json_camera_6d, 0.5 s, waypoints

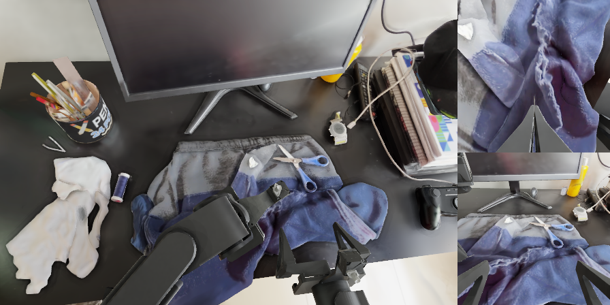R 145 142 510, -14 -74 66, 99 -7 14, 99. L 19 128 539, 19 18 97, 52 81 -25, 0. Camera 619, 12 -37 -92
{"right": {"position": [0.145, 0.142, 0.510], "rotation": [0.057, -0.669, -0.741, 0.988, -0.069, 0.139], "gripper": 0.099}, "left": {"position": [0.019, 0.128, 0.539], "rotation": [0.831, -0.554, -0.057, 0.525, 0.813, -0.254], "gripper": 0.000}}

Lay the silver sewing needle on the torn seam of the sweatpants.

{"right": {"position": [0.145, 0.142, 0.510], "rotation": [0.057, -0.669, -0.741, 0.988, -0.069, 0.139], "gripper": 0.099}, "left": {"position": [0.046, 0.127, 0.558], "rotation": [0.859, -0.508, -0.058, 0.477, 0.838, -0.266], "gripper": 0.000}}
